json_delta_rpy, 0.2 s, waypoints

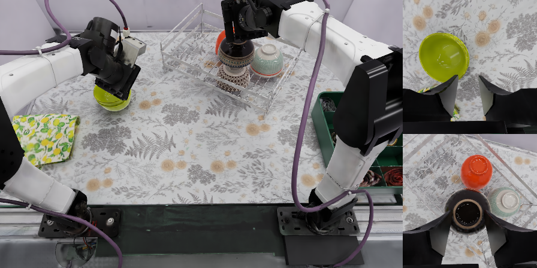R 467 -114 220, 76 18 -63, 25 -97 2, 58. L 347 225 119, 47 -10 -87, -49 -86 -17, 38. Camera -136 -8 706, 50 0 -87, 0 -100 0

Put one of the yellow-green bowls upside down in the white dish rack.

{"right": {"position": {"x": -3.7, "y": -0.7, "z": -47.1}, "rotation": {"roll": -0.7, "pitch": 0.6, "yaw": 0.5}, "grip": 0.20}, "left": {"position": {"x": 13.8, "y": 0.3, "z": -21.2}, "rotation": {"roll": 0.4, "pitch": 2.4, "yaw": 0.5}, "grip": 0.46}}
